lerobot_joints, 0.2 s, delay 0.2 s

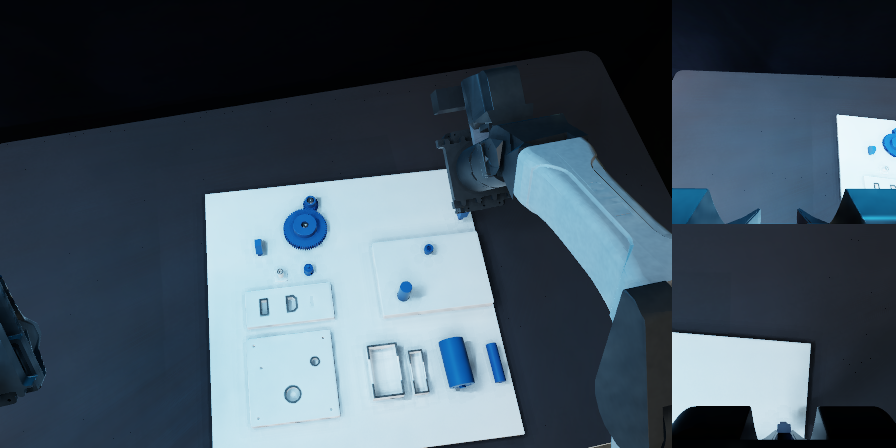R joints -1 121 94 -39 0 1, 461 -258 51, 41 -1 -91, -3 -100 -1, 9. L joints -2 72 74 -41 -2 -1, 340 247 251, 77 1 -63, 1 -100 -1, 31. Camera 152 -4 769, 41 -10 -91, -23 -97 0
{"right_j1.pos": -1.2, "right_j2.pos": 121.1, "right_j3.pos": 94.4, "right_j4.pos": -39.3, "right_j5.pos": 0.0, "right_j6.pos": 0.5, "right_grip.pos": 13, "left_j1.pos": -1.8, "left_j2.pos": 71.6, "left_j3.pos": 73.6, "left_j4.pos": -41.4, "left_j5.pos": -1.8, "left_j6.pos": -0.6, "left_grip.pos": 42}

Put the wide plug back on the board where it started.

{"right_j1.pos": -1.0, "right_j2.pos": 122.0, "right_j3.pos": 92.2, "right_j4.pos": -35.2, "right_j5.pos": 0.0, "right_j6.pos": 0.1, "right_grip.pos": 0, "left_j1.pos": -1.8, "left_j2.pos": 71.6, "left_j3.pos": 73.6, "left_j4.pos": -41.4, "left_j5.pos": -1.8, "left_j6.pos": -0.6, "left_grip.pos": 42}
